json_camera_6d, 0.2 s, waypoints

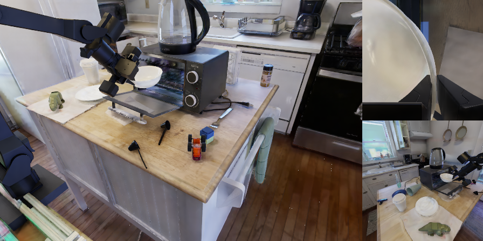R -175 -138 732, 38 40 84, -45 87 -21, 3. Camera 419, -2 -84 -55
{"arm": {"position": [-0.175, -0.138, 0.732], "rotation": [0.808, 0.302, -0.506, -0.454, 0.867, -0.206], "gripper": 0.003}}

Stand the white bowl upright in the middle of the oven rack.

{"arm": {"position": [-0.167, -0.142, 0.743], "rotation": [0.807, 0.300, -0.508, -0.452, 0.868, -0.206], "gripper": 0.000}}
